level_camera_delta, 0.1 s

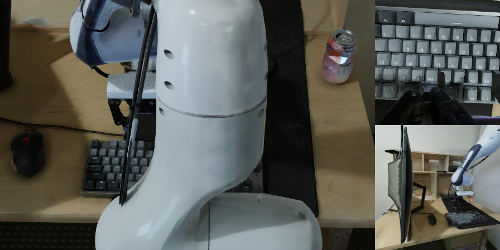R -83 897 844, -2 98 -22, -100 -1 2, 54. Camera 985, 0 71 70, 100 0 0

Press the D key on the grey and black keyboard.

R466504474485502500459
